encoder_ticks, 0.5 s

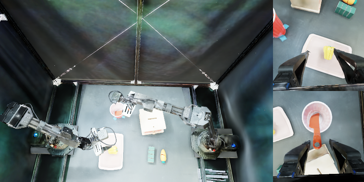R joints -19 27 -25 -1 70 -1, 172 53 170, 10 27 -96, 96 -28 2, 47. L joints -19 -23 56 50 30 -82, -23 158 123, 17 -64 -75, -92 -37 10, 59. Camera -211 11 1239, 43 -1 -90, 2 -100 2
1837,2353,1764,2039,2847,2033,47,1828,1784,2690,2620,2386,1115,59

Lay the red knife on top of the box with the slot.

1842,2376,1783,2038,2821,2033,46,1828,1784,2690,2620,2386,1115,60
